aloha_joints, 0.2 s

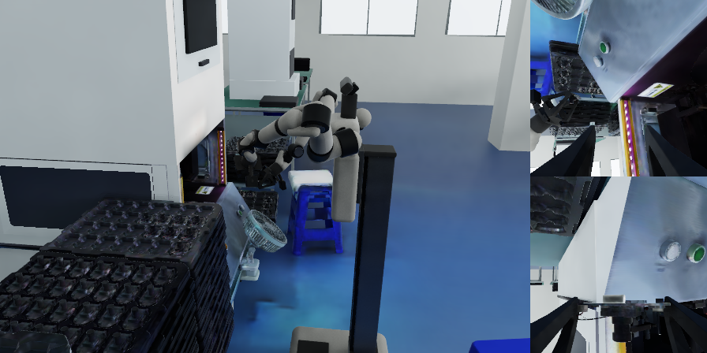R joints 23 120 -10 -138 -104 20 -4, 376 -255 -14, 70 39 -59, -46 89 4, 68. L joints 14 130 43 -148 -81 -21 17, 380 95 158, 30 -54 -79, 92 39 8, 39. Camera 66 1790 782, 13 -93 -34, -99 -13 0
[0.243, 2.265, 0.758, -2.587, -1.416, -0.359, 0.292, 0.44, 0.410, 2.096, -0.177, -2.407, -1.808, 0.349, -0.069, 0.76]

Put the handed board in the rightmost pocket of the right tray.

[0.239, 2.156, 0.760, -2.608, -1.430, -0.457, 0.282, 0.45, 0.401, 2.095, -0.234, -2.354, -1.781, 0.397, -0.060, 0.58]
